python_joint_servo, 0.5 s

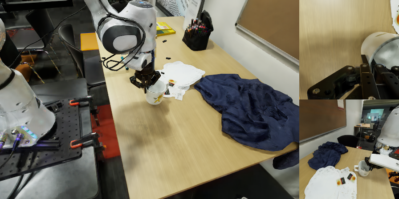R joints 0 7 1 -151 -3 163 95, 452 16 101, 9 0 -100, 100 -4 9, 6. Camera 264 -463 581, 28 63 -72, 94 -34 6
arm.servo_j([0.005, 0.128, 0.024, -2.635, -0.046, 2.852, 1.666])
arm.gripper.move(0.006)

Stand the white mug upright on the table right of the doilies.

arm.servo_j([-0.163, 0.142, 0.107, -2.615, 0.088, 2.849, 0.999])
arm.gripper.move(0.000)
